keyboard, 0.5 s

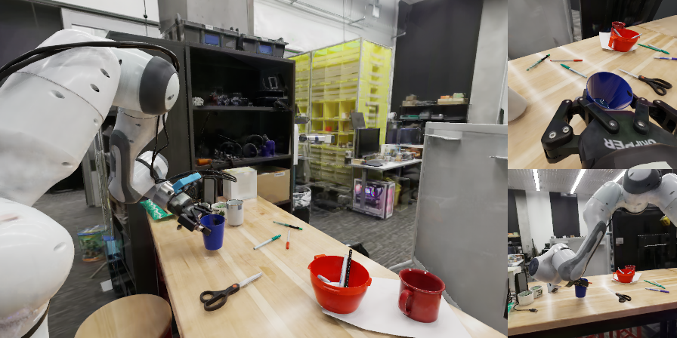R -131 357 807, 83 51 -21, -23 -3 -97, 80. Camera 446, 0 20 98, 100 1 0

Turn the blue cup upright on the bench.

> a1 f1 x40
